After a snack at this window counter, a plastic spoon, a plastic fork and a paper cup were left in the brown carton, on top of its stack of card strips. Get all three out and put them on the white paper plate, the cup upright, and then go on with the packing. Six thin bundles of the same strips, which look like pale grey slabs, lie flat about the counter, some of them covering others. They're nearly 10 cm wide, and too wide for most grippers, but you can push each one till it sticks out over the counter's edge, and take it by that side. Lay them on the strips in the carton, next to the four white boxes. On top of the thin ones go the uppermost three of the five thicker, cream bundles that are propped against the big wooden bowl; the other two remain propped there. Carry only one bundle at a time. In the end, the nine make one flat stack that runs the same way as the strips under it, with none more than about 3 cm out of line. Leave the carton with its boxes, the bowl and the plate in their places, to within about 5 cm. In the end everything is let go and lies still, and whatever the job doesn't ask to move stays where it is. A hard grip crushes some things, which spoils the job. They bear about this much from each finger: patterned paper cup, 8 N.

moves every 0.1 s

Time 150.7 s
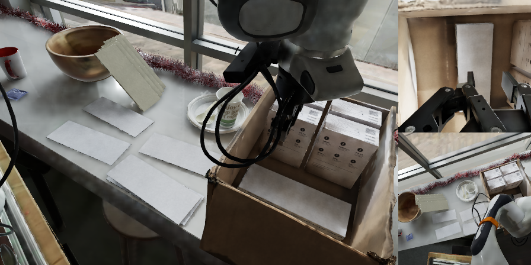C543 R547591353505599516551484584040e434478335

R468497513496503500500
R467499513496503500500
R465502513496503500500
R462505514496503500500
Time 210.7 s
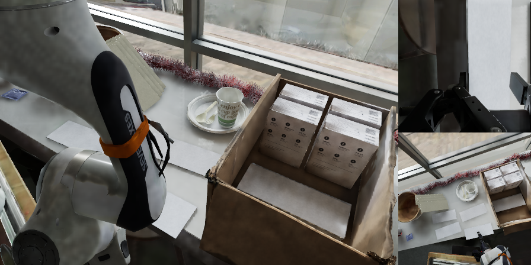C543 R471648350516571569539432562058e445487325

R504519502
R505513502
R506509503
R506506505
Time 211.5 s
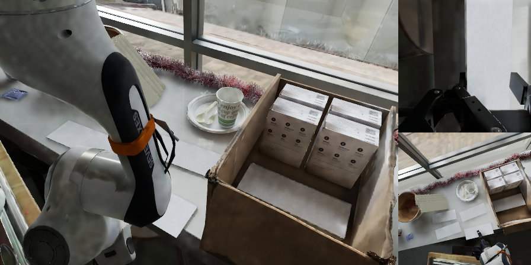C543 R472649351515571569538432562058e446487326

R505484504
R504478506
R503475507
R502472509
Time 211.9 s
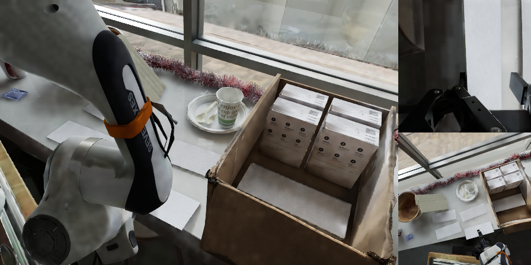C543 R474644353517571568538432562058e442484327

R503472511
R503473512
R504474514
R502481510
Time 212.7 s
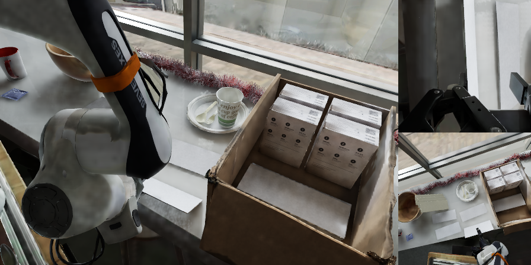C543 R476635357517571568538431562058e433477329

R498500501
hold
hold
hold
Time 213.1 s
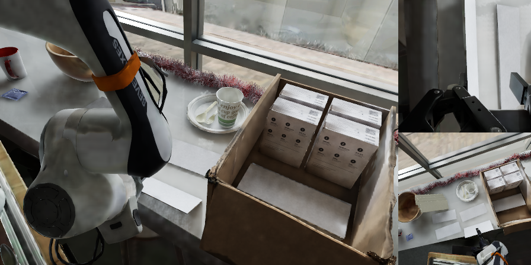C543 R476635357515571568537432563058e433477329

hold
hold
hold
hold
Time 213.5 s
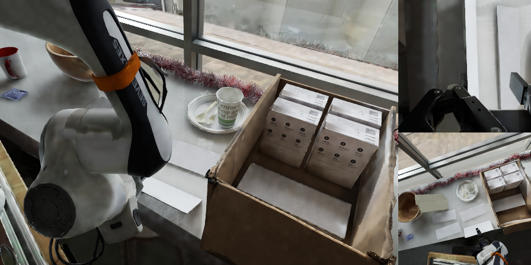C543 R476635357515571569537432563058e433477329

R502499500500500500460
R502498501500500500460
R502496502500500500460
R503496502500500500460
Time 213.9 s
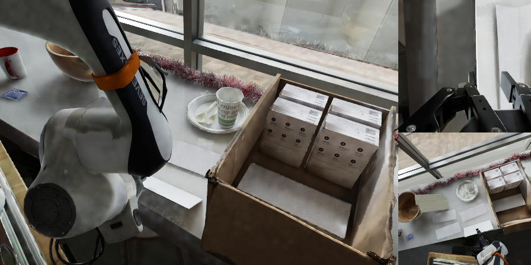C543 R476634357515571569538432562032e432477329

R502496502500500500463
R502497502500500500472
R501498502500500500481
R500499501500500500490
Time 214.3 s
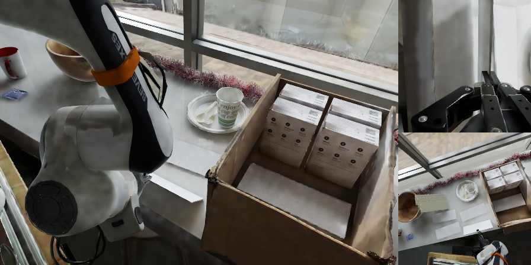C543 R476633358515571569538431562005e432476329

R500499501500500500495
R500499500499500500495
R500499500499500500495
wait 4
R498501501
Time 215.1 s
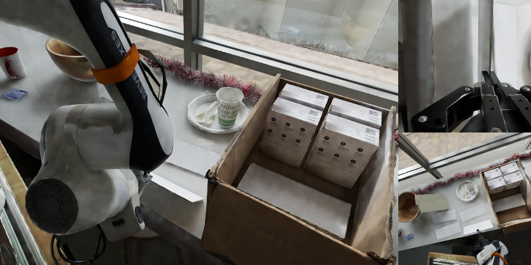C543 R477633357515571568538432563004e431476329

R498501501
R498500501
hold
hold
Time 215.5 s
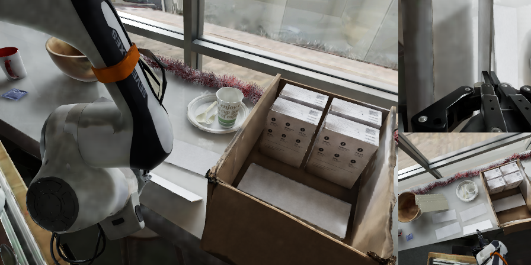C543 R476633358515572568537432563004e431476329

hold
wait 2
R500476502
R500452505499500501495
R503432514496500502495
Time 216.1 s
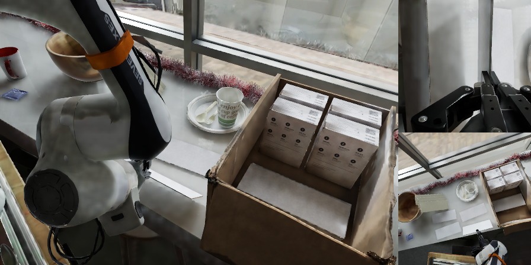C543 R477628358514572568539433563004e425473330

R508420522492500503495
R509416530490500503495
R508416533489500503495
R507419532489500504495
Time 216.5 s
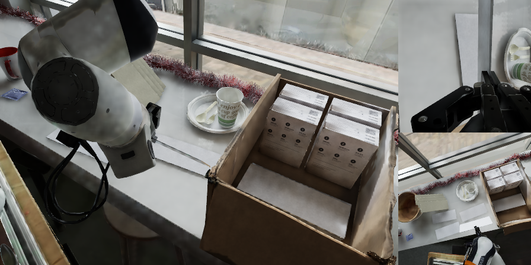C543 R481604367510579561541441570004e400464331

R507423528489501504495
R515429524489501505495
R523432522489501506495
R532449515492500507495
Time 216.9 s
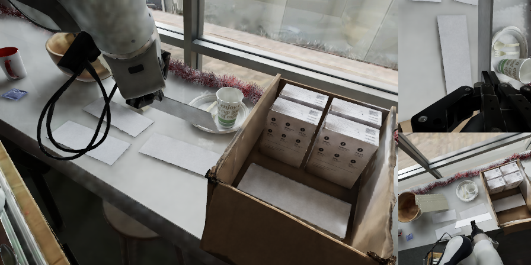C543 R486582375509586550543452576004e381463331

R540465506494499507495
R544480498495499508495
R536494496497498508495
R540504495498498509495
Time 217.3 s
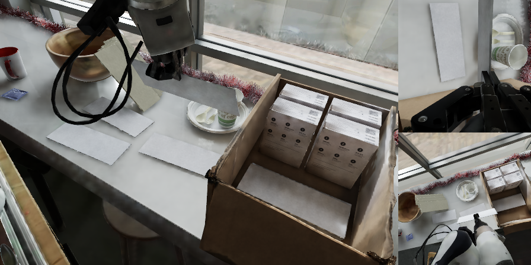C543 R497572375509589544545457578004e384463333

R543510493498497508495
R549511491498497508495
R542511493499497508495
R544512492499498508495
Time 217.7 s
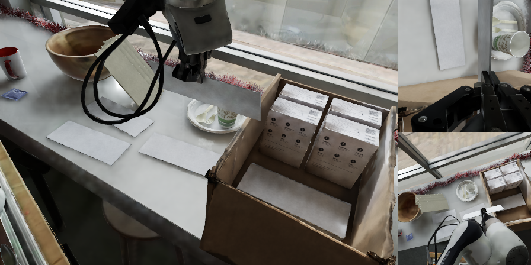C543 R508572372507591541546460579004e395464333

R546512490499498508495
R549512488498497508495
R542512490499497507495
R543514489499497507495
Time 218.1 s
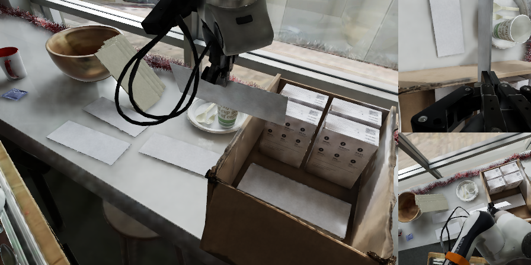C543 R520572370506592539546463580004e406466333

R545515488499498508495
R549515486499498508495
R542514487499498508495
R543516486499497507495
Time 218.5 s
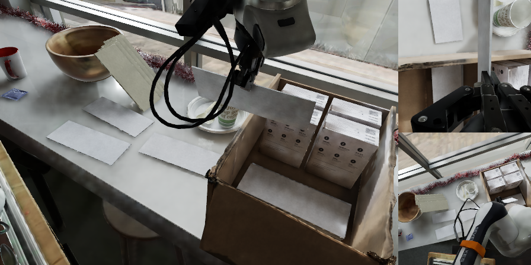C543 R532572367505593537547465581004e417469332

R545517485498497507495
R549517484498498508495
R542517486499498508495
R543518486499498508495
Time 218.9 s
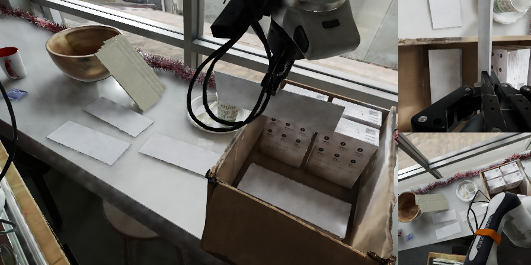C543 R543573364503594535548468582004e427474332

R545519485498498507495
R548519483498498507495
R541519485498498507495
R538520486498497507495
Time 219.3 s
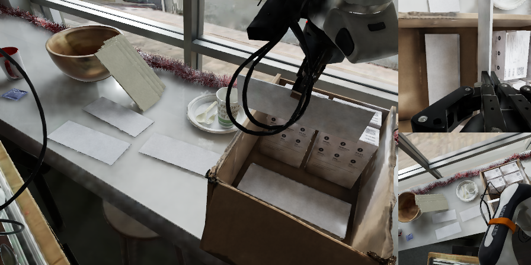C543 R555573361502594533548470582004e437480331

R533521487498497507495
R530520488499498507495
R526520488499498507495
R521520489499498506495
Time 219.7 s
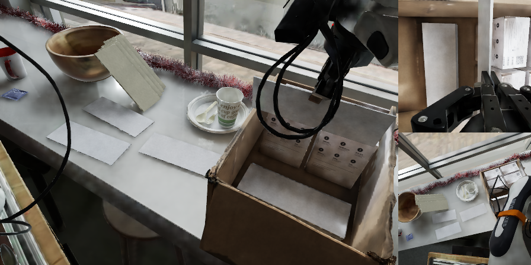C543 R563573359501595532549471583004e444486331

R517520490498498506495
R514520491498498506495
R512520491498498506495
R511520491499498506495
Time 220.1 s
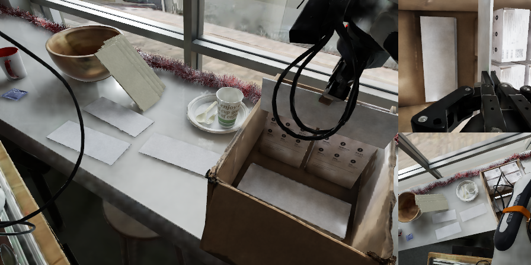C543 R567573358500595532549472583004e448490331

R511521490499498506495
R508521491499498506495
R505521491499498505495
R502520492498498505495
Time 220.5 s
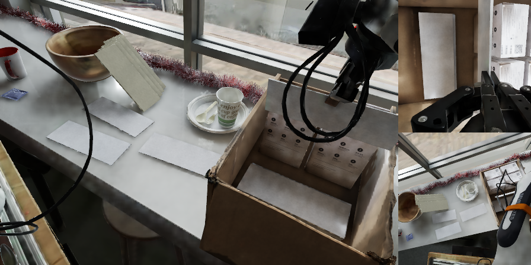C543 R570574358500595532549472583004e450493331

R500520493498498505495
R499519493499498506495
R499520493499498506495
R501518493499498504495
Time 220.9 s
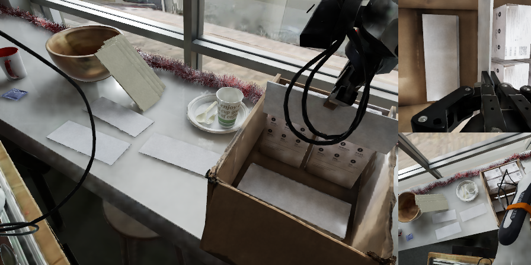C543 R569576357497595531549475583004e452495331

R502514495499498503495
R502507498
hold
R501497501
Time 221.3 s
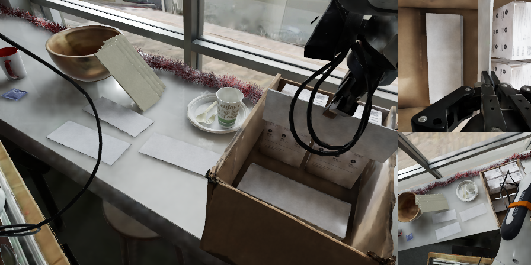C543 R570579356494595530549476584004e454498331

R499496501
R498498500
R498500499
R497500499
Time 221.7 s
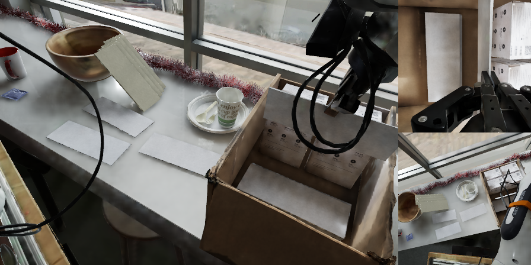C543 R570578356494595530548476584004e455498331

R497500499
R497500500
R497500500
R497500500
R497515500
R496530500
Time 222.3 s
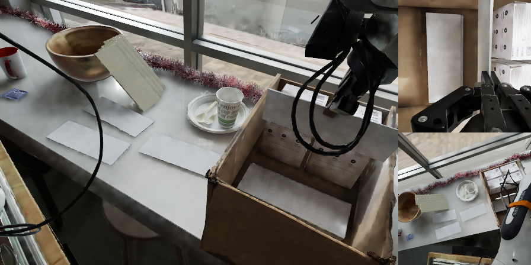C543 R569580356493595530548477585004e455498331

R498539501500501499495
R501546502500502498495
R503550503501502497495
R504547503501502497495
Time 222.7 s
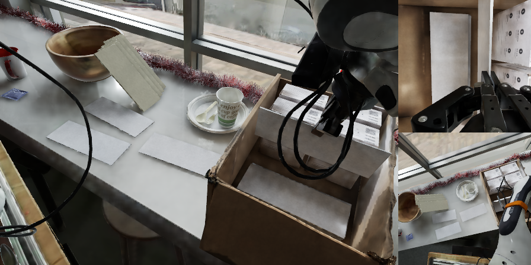C543 R567593355493595529548478585004e456500331

R505548503502502497495
R506545504502502497495
R506542504502502497495
R507529504502502497495
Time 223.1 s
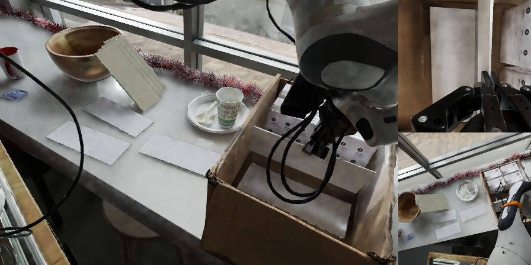C543 R566606355493595529548478585004e458503332

R508524504502502497495
R508520504502502497495
R508520504501502497495
R508518504501502497495
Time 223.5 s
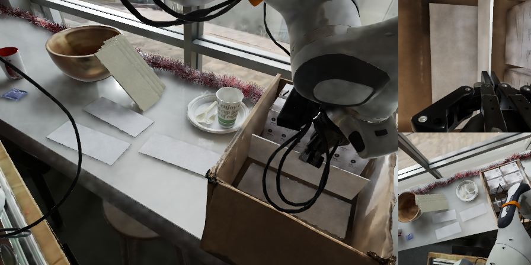C543 R566612355493596529549478585004e459505332

R508516504501502497495
R508514504502502497495
R508513503502502497495
R508512503502502497495
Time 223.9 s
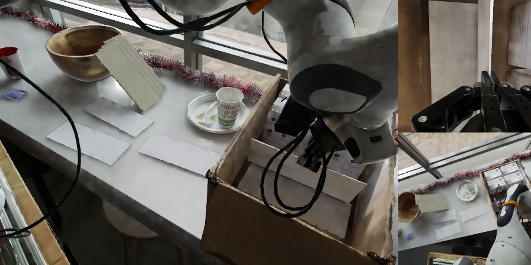C543 R567615356493596529549478585004e460507332

R507512503502502497495
R507513503502502497495
R507511503502502497495
R507508503502502497495
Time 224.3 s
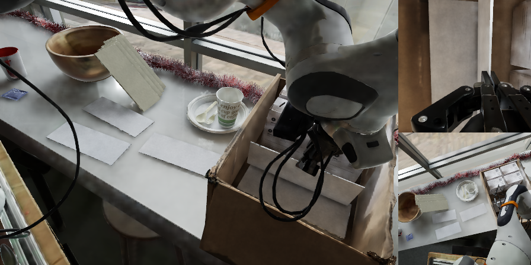C543 R567617355493596529549478585004e460508332

R507506504502502497495
R507504504502502497495
R507504504501502497495
R507504503501502497495
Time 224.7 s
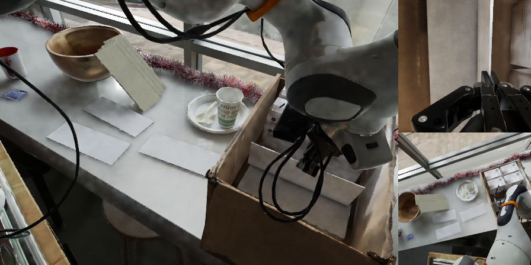C543 R567618356494595529549477584004e460508332

R505504503
R504503502
R502501501
hold
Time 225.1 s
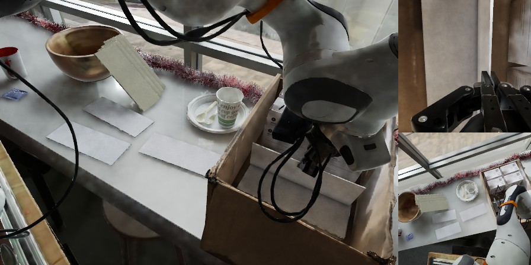C543 R568619356496595530549476583004e461508333

hold
hold
R500501499500500500535
R499503498500500500535
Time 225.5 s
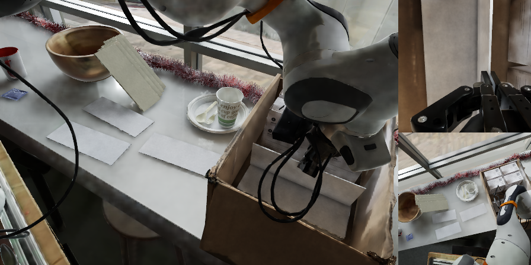C543 R568619356496595530549476583010e461508333

R498505497500500499534
R497507496499500499525
R496509496499500499517
R496509496499500499508
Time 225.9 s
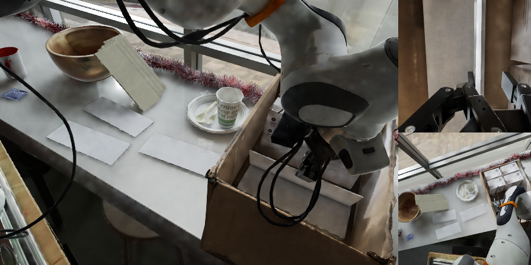C543 R569621355498596529549475583040e461508333

R495508496
R495508497
R495507497499499499500
R495507497
